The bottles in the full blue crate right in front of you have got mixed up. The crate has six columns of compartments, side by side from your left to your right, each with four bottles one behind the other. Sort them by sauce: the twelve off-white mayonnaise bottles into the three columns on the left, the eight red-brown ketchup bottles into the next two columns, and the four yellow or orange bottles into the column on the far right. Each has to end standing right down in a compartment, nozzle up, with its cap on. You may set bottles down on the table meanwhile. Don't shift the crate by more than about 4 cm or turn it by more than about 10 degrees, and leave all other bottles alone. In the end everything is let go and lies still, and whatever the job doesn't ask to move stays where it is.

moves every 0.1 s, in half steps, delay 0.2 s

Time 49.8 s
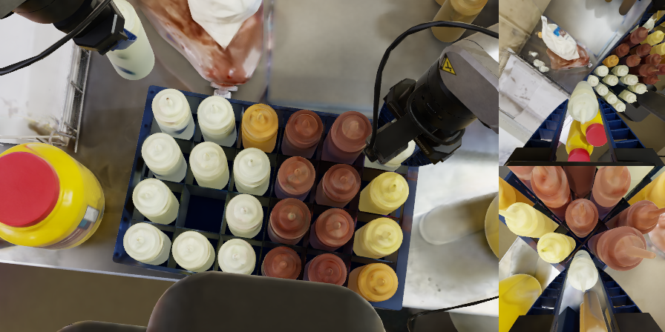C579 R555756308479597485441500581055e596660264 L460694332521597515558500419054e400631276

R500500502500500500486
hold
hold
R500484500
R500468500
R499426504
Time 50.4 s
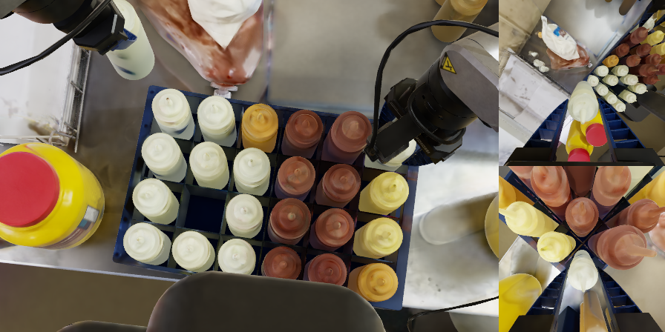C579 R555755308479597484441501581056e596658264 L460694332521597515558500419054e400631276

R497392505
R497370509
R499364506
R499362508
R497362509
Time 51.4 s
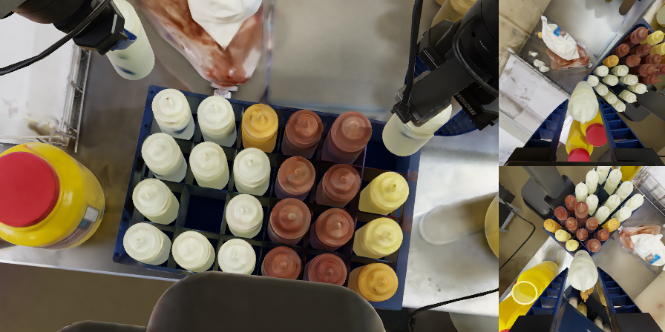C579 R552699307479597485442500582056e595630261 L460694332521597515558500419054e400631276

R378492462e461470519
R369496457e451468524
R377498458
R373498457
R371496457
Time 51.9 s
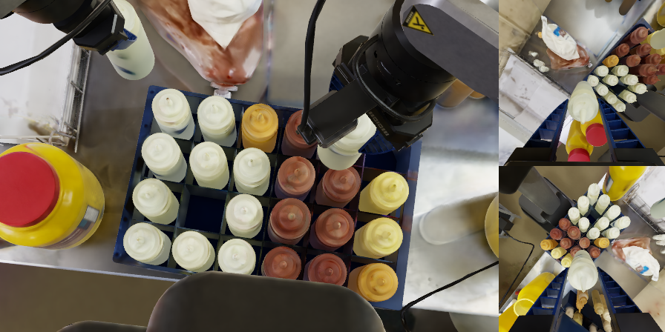C579 R520698297479597485443501582056e583622267 L460694332521597515558500419054e400631276

R369500457
R369502457
R384536461e418526540
R395566467e424548541
R430594469
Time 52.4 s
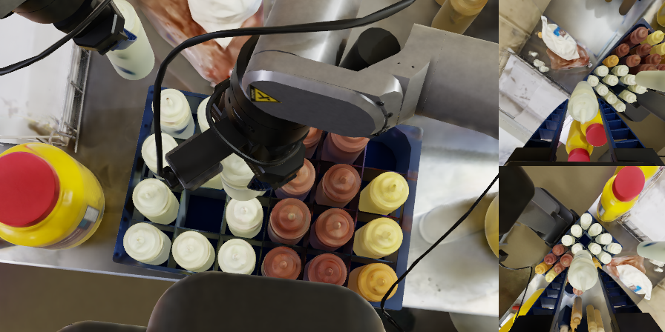C579 R491700288479597486442499582056e566622274 L460694332521597515558500419054e400631276

R456602481
R488594490
R497578492e494554515
R499550496e500542510
R496530490
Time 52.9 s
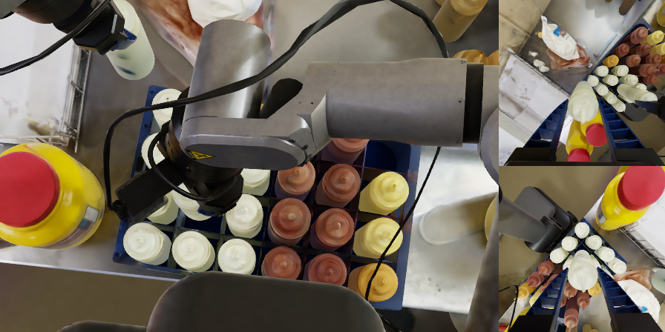C579 R481723285479597486441499581056e556633281 L460694332521597515558500419054e400631276

R496512499
R498504498
hold
hold
R496510499
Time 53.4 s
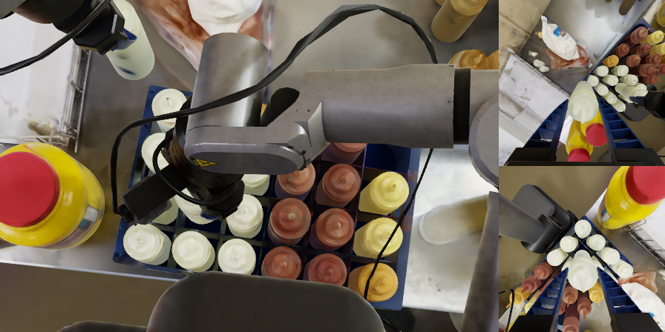C579 R481727284479597485441500581056e555638282 L460694332521597515558500419054e400631276

R493522497
R497534496
R500538498
R500552498
R498564498
R501574496
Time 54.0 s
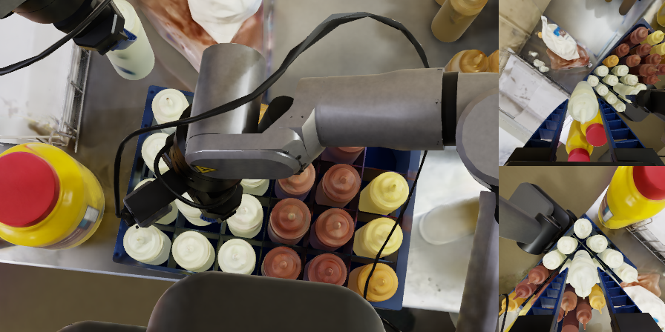C579 R480736284479597485441499581056e554643283 L460694332521597515558500419054e400631276

R501578496
R501568496e496558501
R499554496e498552498
R497532494
R497520496
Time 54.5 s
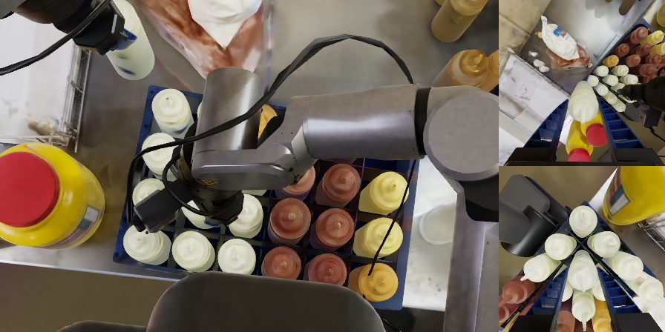C579 R481753284479597485442500581056e552653283 L460694332521597515558500419054e400631276

R498510500500500500518
R498506498500500500518
R498502498500500500512
hold
hold
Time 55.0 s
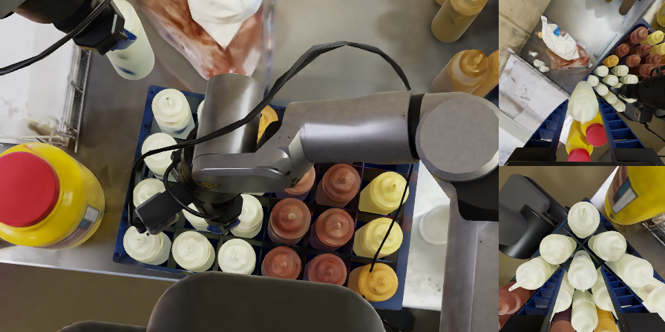C579 R480756284479597485442500581072e552656283 L460694332521597515558500419054e400631276

hold
R500484500
R500468500
R503432508
R508408513
R524430545504500499500
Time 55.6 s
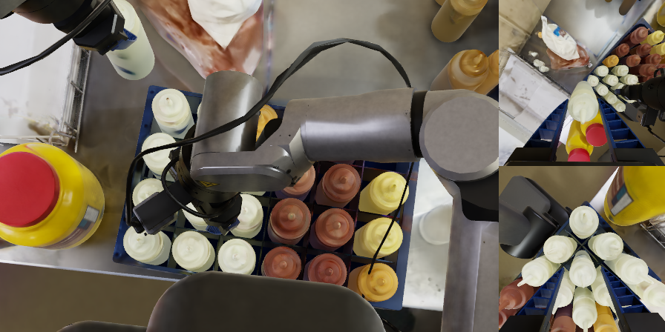C579 R481749284480597484442501581072e553653283 L460694332521597515558500419054e400631276

R542462568
R564486593503502495500e536514496
R575496607505502495500e532522497
R570500602503504495500
R567500594503504495500
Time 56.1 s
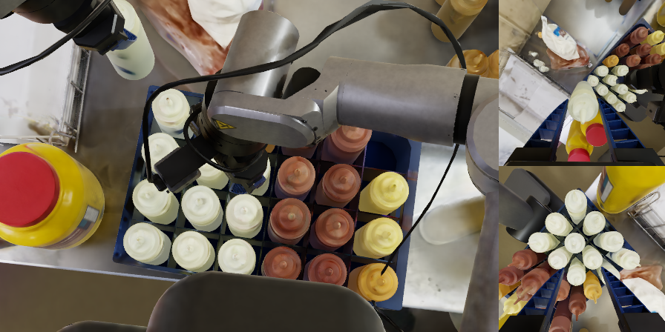C579 R493739302482598487440500580072e559648283 L460694332521597515558500419054e400631276

R546500565
R529500538
R511500516
R503500504
hold
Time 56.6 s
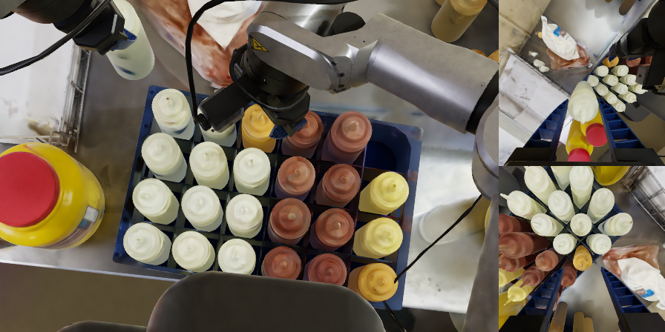C579 R504739317484598489442500581072e561651283 L460694332521597515558500419054e400631276

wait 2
R500512498
R498526498
R498552498
R500570498
R502568498
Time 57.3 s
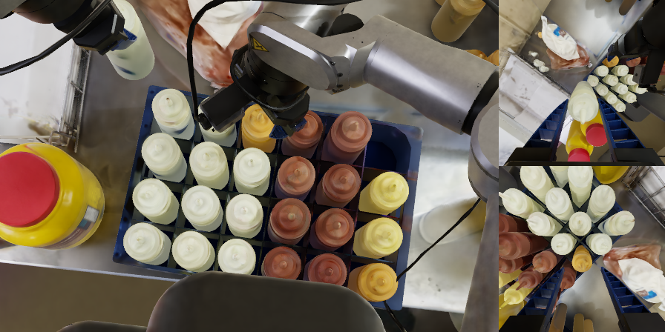C579 R503744317484598489441499581072e560654283 L460694332521597515558500419054e400631276

R502558498
R502538500500502498491
R502524500500500498491
R498512502500500500473
R500506500500500500477
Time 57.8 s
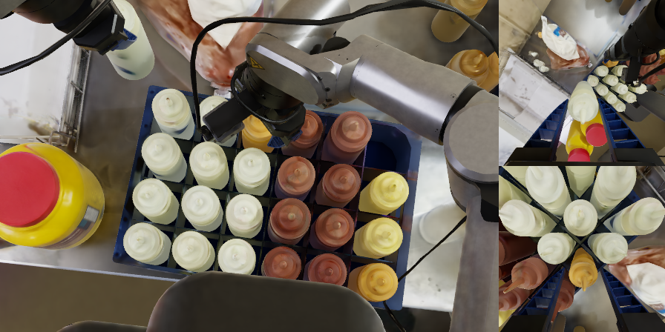C579 R503756316485598489442500581064e557660282 L460694332521597515558500419054e400631276

R500502500500500500487
R500502500500500500487
R500502500502500500487
hold
hold
R502486502
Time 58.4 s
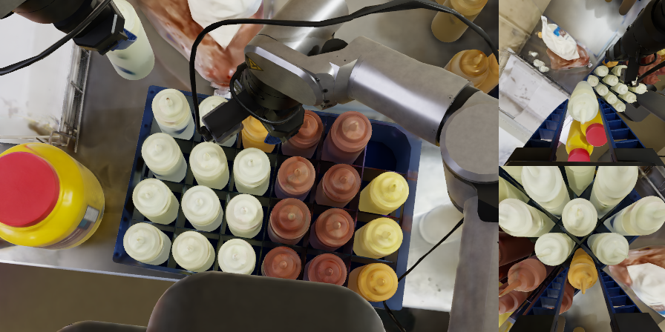C579 R503757316485598489442500581055e557660282 L460694332521597515558500419054e400631276

R502468502
R501424504
R497392505
R495370509 Le503484493
R497362507 Le503480493
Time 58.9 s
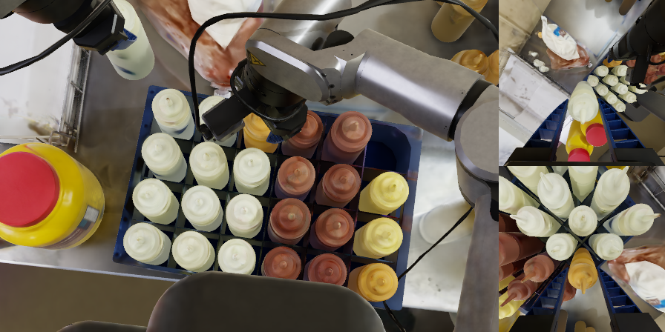C579 R503741315485598488442501581055e560652282 L460694332521597514558499419054e400630276

R499358508 L496498501
R501358508
R527366504 L515500493
R553372499 L533500488
R592412492 L575500477
